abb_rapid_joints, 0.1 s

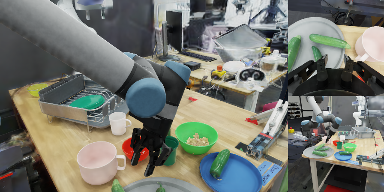R joints -213 -64 105 -105 -106 146, 429 -197 101, -50 0 -87, -7 100 4, 47. Camera 180 -547 521, 55 72 -42, 77 -63 -5
MoveAbsJ [-212.8,-64.4,105.0,-104.7,-106.0,146.4], vmax, fine, tool0;
g_MoveTo 47.3;

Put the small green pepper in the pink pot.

MoveAbsJ [-213.7,-62.3,107.7,-117.2,-115.4,126.3], vmax, fine, tool0;
g_MoveTo 47.7;
